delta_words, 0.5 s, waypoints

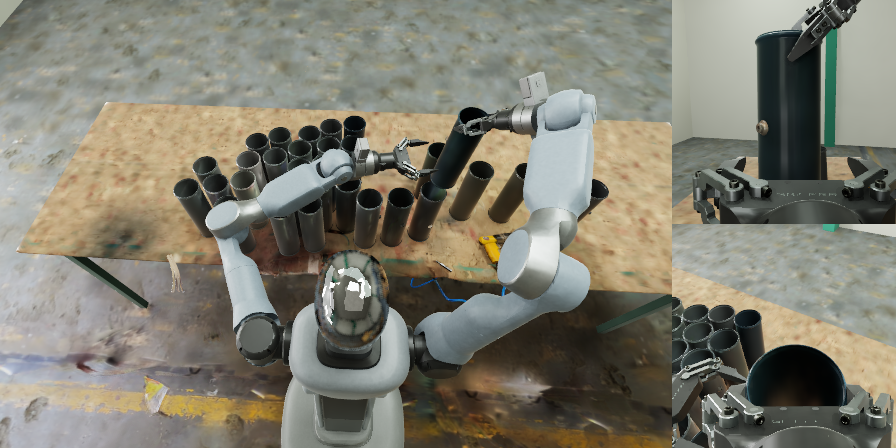R 360 688 753, -34 68 65, 89 1 45, 87. L 287 794 731, 99 2 15, 14 7 -99, 103. Camera 1224, -1 85 53, 100 1 0

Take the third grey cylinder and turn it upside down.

R left 4 up 6 near 4 tipaway 1 close 41 L up 1 away 1 open 1
